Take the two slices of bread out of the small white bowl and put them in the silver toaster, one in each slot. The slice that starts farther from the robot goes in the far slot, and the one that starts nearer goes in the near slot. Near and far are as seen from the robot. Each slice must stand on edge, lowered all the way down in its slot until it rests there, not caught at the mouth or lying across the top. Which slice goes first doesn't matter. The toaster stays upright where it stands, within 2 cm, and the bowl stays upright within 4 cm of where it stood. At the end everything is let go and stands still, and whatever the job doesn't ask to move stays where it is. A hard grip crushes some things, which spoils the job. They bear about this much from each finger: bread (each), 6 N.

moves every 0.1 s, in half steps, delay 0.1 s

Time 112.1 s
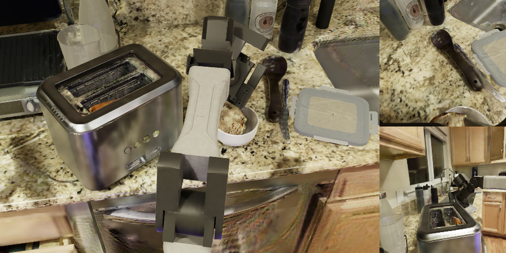C545 R523655427539564567579514441068

R499494497
R499494497
R499494497
R499494497
R503506499500502500506
R504516500498504499506
R505530503498504496505
R506534506496502495500
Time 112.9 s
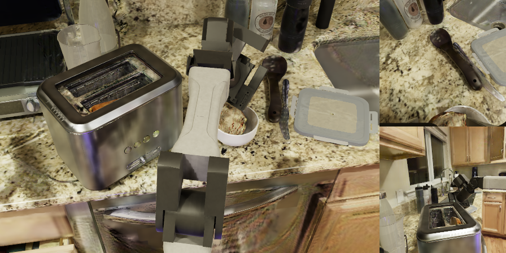C545 R524656427540564566579513440074

R505532508
R503526511499500494500
R503532511
R502534508
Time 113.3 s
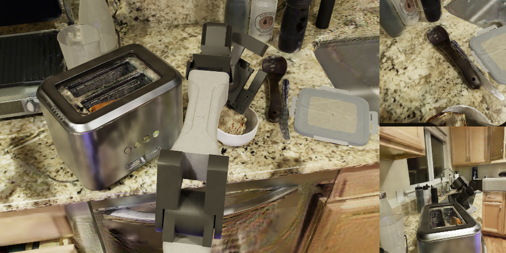C545 R524659427541564564578511439074

R504536509496500495500
R504534509
R504530512
R503532511
